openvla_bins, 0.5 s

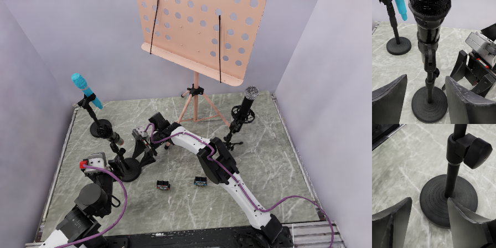R -212 159 912, -78 59 -21, -60 -61 52, 49. L -271 122 748, -16 -79 60, 99 -16 4, 51. Camera 924, -2 -57 -82

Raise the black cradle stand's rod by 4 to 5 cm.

128 127 128 128 128 129 147 128 128 128 128 128 128 153
